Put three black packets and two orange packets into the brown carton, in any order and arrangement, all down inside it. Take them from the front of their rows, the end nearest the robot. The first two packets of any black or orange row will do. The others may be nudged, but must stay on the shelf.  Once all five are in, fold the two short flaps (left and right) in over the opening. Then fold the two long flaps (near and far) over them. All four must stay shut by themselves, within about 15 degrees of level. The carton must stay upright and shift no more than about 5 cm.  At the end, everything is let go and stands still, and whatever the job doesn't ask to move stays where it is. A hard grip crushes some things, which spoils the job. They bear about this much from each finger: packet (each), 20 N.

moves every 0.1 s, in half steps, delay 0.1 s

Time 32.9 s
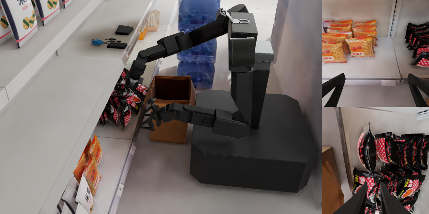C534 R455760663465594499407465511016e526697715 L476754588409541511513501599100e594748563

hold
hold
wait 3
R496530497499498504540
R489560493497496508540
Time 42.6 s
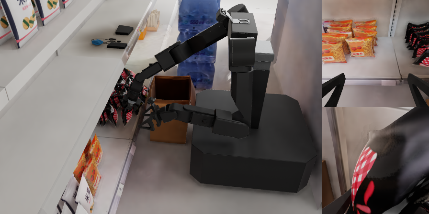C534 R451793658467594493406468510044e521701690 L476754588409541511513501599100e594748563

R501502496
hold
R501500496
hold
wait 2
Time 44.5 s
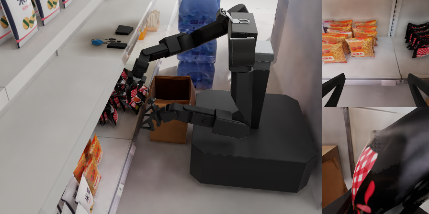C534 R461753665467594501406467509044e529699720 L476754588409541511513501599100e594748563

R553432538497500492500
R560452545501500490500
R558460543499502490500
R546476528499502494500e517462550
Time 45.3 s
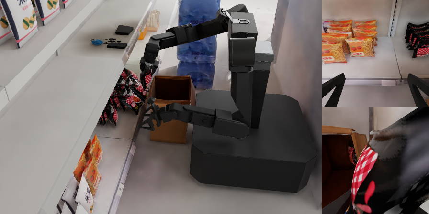C534 R482740676480598499403480511044e538692738 L476754588409541511513501599100e594748563

R571502521501500490500e524462543
R565498532505498491500
R560490529503500492500
R567492522501500490500
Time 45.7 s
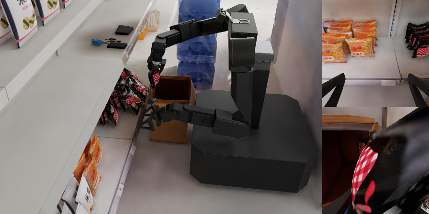C534 R493740679488599500402488513044e542687744 L476754588409541511513501599100e594748563

R565498522501498492500e523458535
R570506525501500490500e523450537
R575498533505498489500
R560490525501500492500
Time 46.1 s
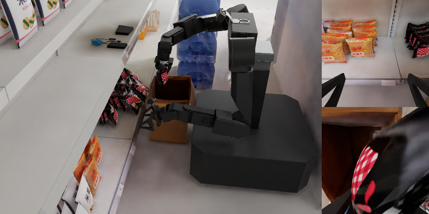C534 R504741682494600500401494513044e545682749 L476754588409541511513501599100e594748563

R559514519501500490500
R561534516501500490500e516476518
R550562516501500490500e507484511
R529570522505498495500
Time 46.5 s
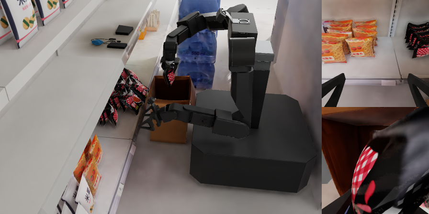C534 R516747684501600500401501512044e549680753 L476754588409541511513501599100e594748563

R505548511
R508562513503504496500
R511580509e492522487
R513574504501502494500e488518485
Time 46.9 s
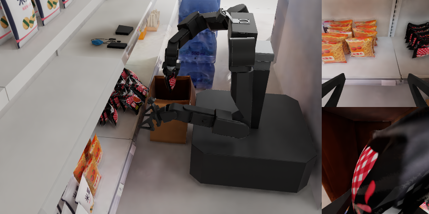C534 R515755686498600500401498512044e549681752 L476754588409541511513501599100e594748563

R509572509503502496500
R507578509
R513574506501504494500
R517576506501502492500
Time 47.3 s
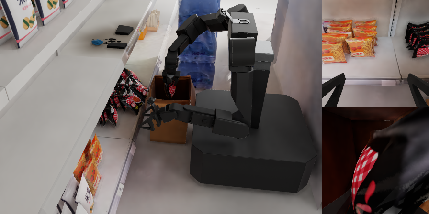C534 R515767685498600500401498512044e547686749 L476754588409541511513501599100e594748563

R507578507
R509572509503504496500
R515576508503504494500
R511578509
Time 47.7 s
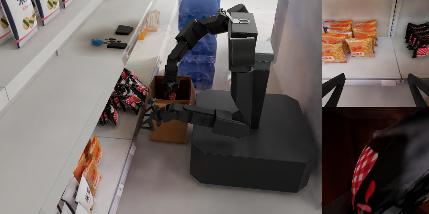C534 R515780685499600499401499512044e546692745 L476754588409541511513501599100e594748563

R511572509
R515574510503502496500
R511580511e507546477
R513572510503502496500e507544477
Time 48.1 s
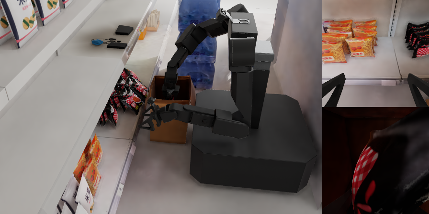C534 R514794686498600500401498511044e545699740 L476754588409541511513501599100e594748563

R515574506501506494500
R505574509
R504568512
R516574512503502496500
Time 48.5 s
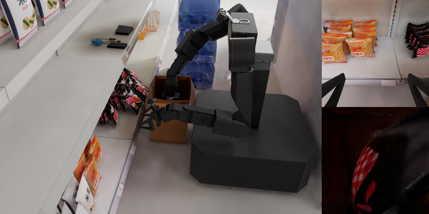C534 R514806685498600499401499513044e544706735 L476754588409541511513501599100e594748563

R516576512
R518572514503502496500
R516546514503502496500
R514538516505504495500
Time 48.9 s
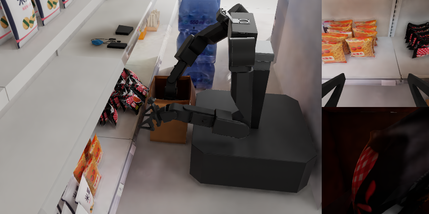C534 R514816685498600499401499512044e543710729 L476754588409541511513501599100e594748563

R511538511
R515542506
R521538505
R518530512
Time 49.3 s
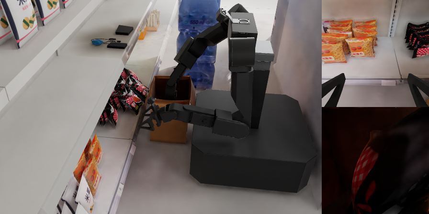C534 R514821685499600499401499513044e543713726 L476754588409541511513501599100e594748563

R516526512
R515526510
R517528506
R517528506
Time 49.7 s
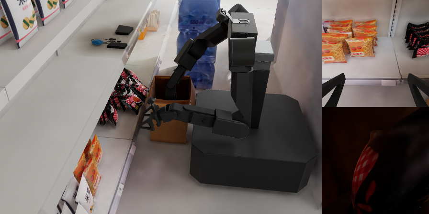C534 R514824685499600500401499513044e542714723 L476754588409541511513501599100e594748563

R517522508
R515514510e512512500
R517512510
R517510506
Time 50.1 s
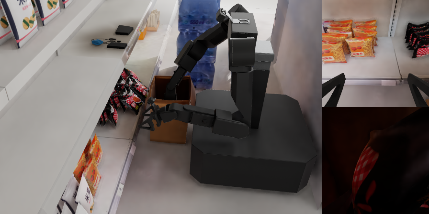C534 R514826685499600500401499512044e543716722 L476754588409541511513501599100e594748563

R513508508
R509506509
R509506509
R507504505
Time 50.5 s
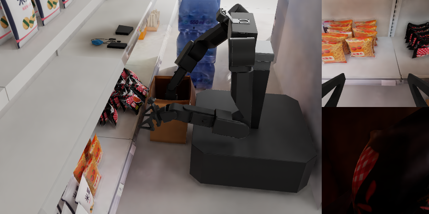C534 R516827685500600500401500512044e543716722 L476754588409541511513501599100e594748563

R502502504
hold
hold
hold
R500498500500500500521
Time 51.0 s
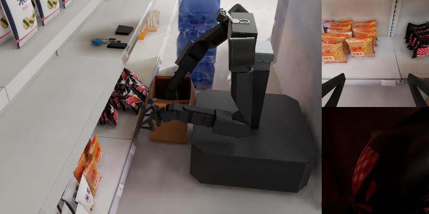C534 R516827686500600500401500513044e544717722 L476754588409541511513501599100e594748563

R500498500500500500521
R502494500500500500513
R502490502
R502460500
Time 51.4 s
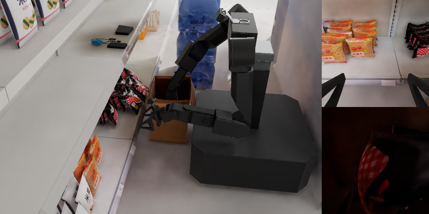C534 R516827686500600501401500513063e544716723 L476754588409541511513501599100e594748563

R499434494
R495402489494496503500
R480376486495496505500
R475362481493496507500
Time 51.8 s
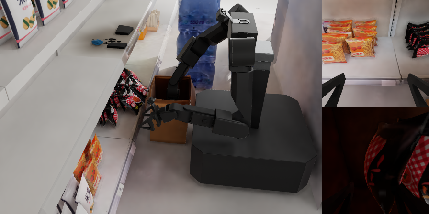C534 R519813688503600503401503515063e547710733 L476754588409541511513501599100e594748563

R479364480493496507500
R487368479493494505500e519452552
R488370483495494505500e518454548
R488370483493498507500
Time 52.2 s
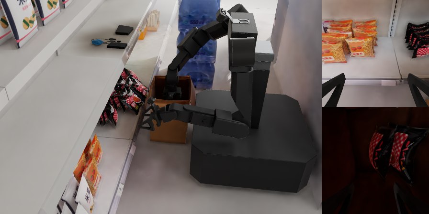C534 R518790688504600502401503515063e549700743 L476754588409541511513501599100e594748563

R488366487495496507500
R487364490497496506500
R487366490497494508500
R479382497497494508500
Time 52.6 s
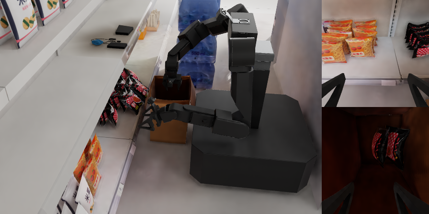C534 R517766687504600501401503514063e551691750 L476754588409541511513501599100e594748563

R473398508499496508500
R455436528499498510500
R443464542499498510500e489444511
R448486547503502508500e487450506
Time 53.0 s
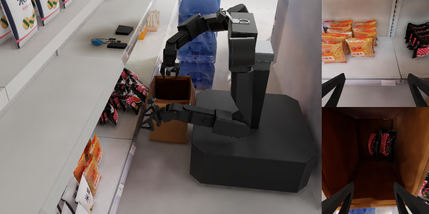C534 R511754689499600498401500511063e551683753 L476754588409541511513501599100e594748563

R443494560509502507500
R445506559507502505500
R439510562505504505500
R453500544505504505500
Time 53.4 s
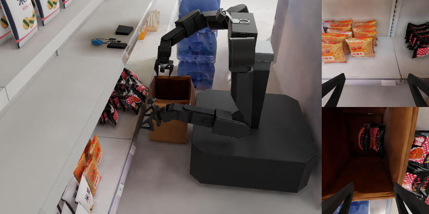C534 R501755699496600500401496511063e549678753 L476754588409541511513501599100e594748563

R453496540505504505500
R445498543503500506500
R431500557503502508500
R448496533503502508500
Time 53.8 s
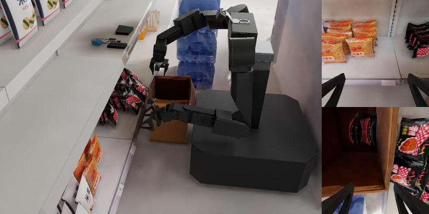C534 R495756707494600502401494511063e548677753 L476754588409541511513501599100e594748563

R449494529503504508500
R440496532501498508500
R427496548503502508500
R444490533503504508500
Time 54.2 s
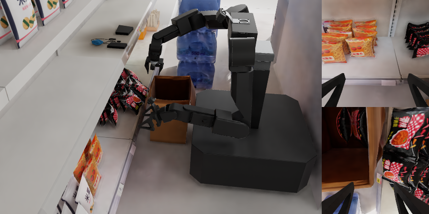C534 R485758716490599503401490511063e545676751 L476754588409541511513501599100e594748563

R447490531501502506500
R442496536501498506500
R425494548503504510500e468498474
R447490531503504508500e480500482
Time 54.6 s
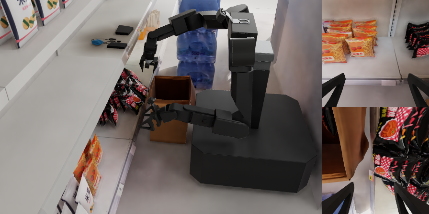C534 R476759724487599504401486510063e542676748 L476754588409541511513501599100e594748563

R451498526501504506500
R446510531501498506500
R442506534503502506500
R448516535505502505500
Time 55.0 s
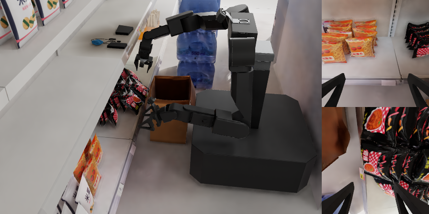C534 R467762730483598503402483511063e537676743 L476754588409541511513501599100e594748563

R452534536505500507500
R471528522
R483534510
R487544506502500504500
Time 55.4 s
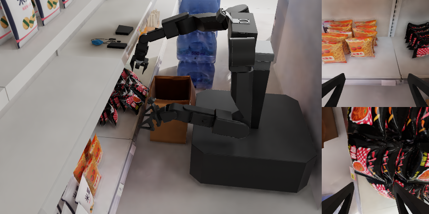C534 R461767735479598504403479511063e531678736 L476754588409541511513501599100e594748563

R490552503e481530464
R506542499
R503534496
R491522495501500504500
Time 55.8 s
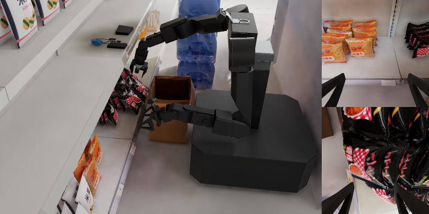C534 R460775736479598506403478510063e529681732 L476754588409541511513501599100e594748563

R491526495
R501530492
R503528496
R499520496
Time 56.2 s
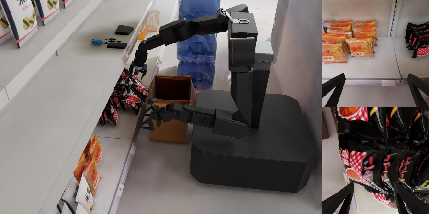C534 R459778736477597505404476511063e528684729 L476754588409541511513501599100e594748563

R498518498
R499520496
R501520496
R501514496
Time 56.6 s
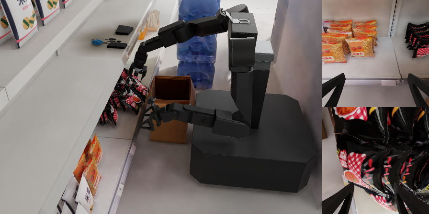C534 R459781736476597505404476511063e526685726 L476754588409541511513501599100e594748563

R501508496
R499504496
R499504494
R499504494
R499504494
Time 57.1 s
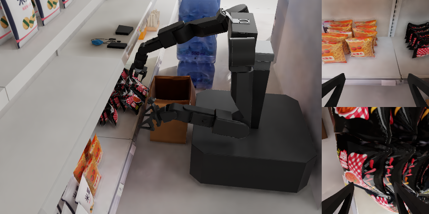C534 R459782736477597506403476511063e526686725 L476754588409541511513501599100e594748563

R499504494
R499502496
hold
hold
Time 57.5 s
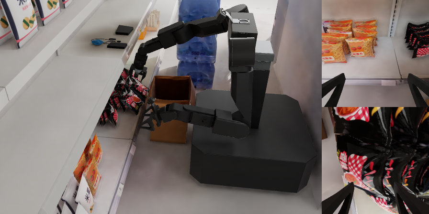C534 R459782735477597506403476510063e525686724 L476754588409541511513501599100e594748563

hold
R504518503502502504518
R507532505503502508518
R514544502501502506511
R514542502499504504500
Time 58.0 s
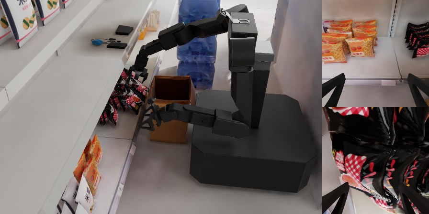C534 R460788736473596509404472510080e526689724 L476754588409541511513501599100e594748563

R507534505499504506500
R501532508501506508500
R512526500500504502500
R522522497497502494500
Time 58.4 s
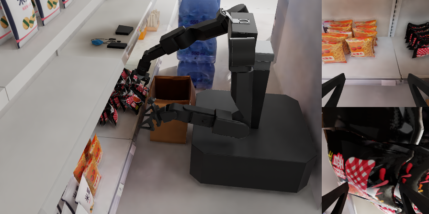C534 R460794738469595511406468512081e528693723 L476754588409541511513501599100e594748563

R536514495493502489500
R546510496492502485500
R531508492493500491500
R520514495
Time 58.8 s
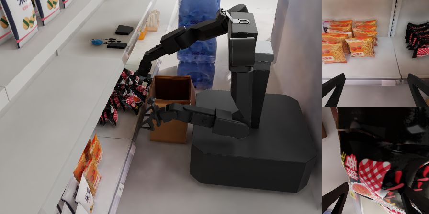C534 R466795737476597509404475513081e528694724 L476754588409541511513501599100e594748563

R515518492
R517518492
R516518496
R508516499
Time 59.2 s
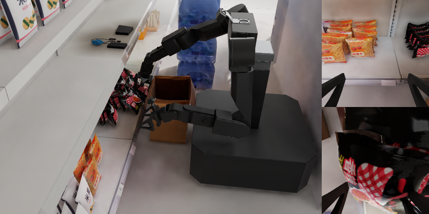C534 R468798737477597508404476512081e530696724 L476754588409541511513501599100e594748563

R504516501
R502516504502502500500
R502518500
R504514499
